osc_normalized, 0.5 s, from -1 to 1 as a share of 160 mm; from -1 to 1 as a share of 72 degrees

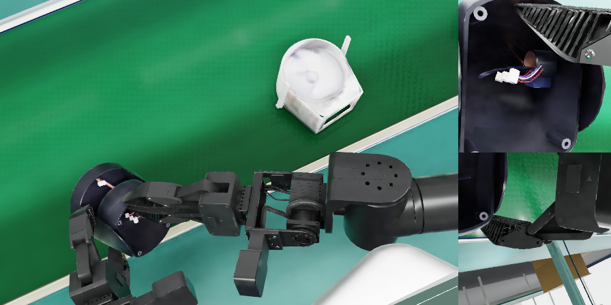R 372 119 236, 46 85 -26, 48 0 88, 8. L 379 182 159, 78 -16 -60, -62 -9 -78, 82. Camera 183 50 1055, 23 -11 -97, -42 -91 0

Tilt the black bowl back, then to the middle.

[-0.055, -0.098, 0.018, -0.007, 0.037, 0.014, 0.43, 0.007, 0.003, 0.011, 0.013, -0.020, 0.000, 0.11]
